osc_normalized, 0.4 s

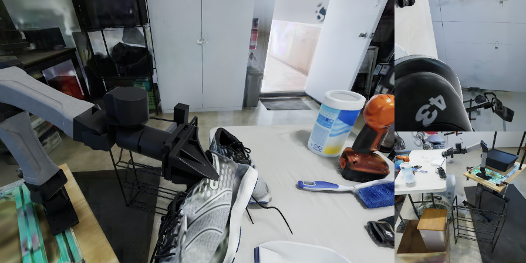R 230 -455 218, 47 -88 -13, 5 -11 99, 10. Camera 70 -602 448, 57 63 -53, 73 -68 -2

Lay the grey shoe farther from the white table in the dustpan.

[0.118, -0.286, -0.041, -0.266, -0.265, 0.251, 1.00]
